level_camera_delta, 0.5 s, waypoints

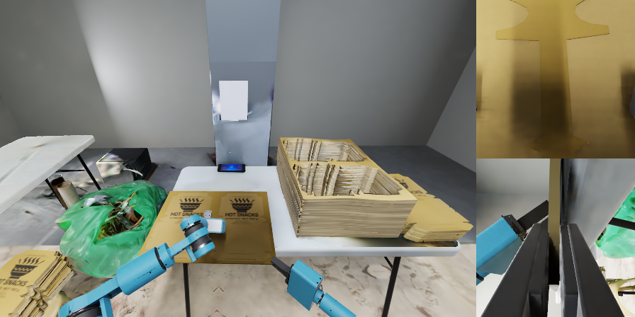R 126 686 449, -71 1 71, 1 100 0, 5. L -120 668 596, 5 77 64, 100 0 -8, 72. Base. Camera 695, 0 50 87, 100 1 0

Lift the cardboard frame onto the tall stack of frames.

R500494500500500500495 L500504500500500500500 B500500500
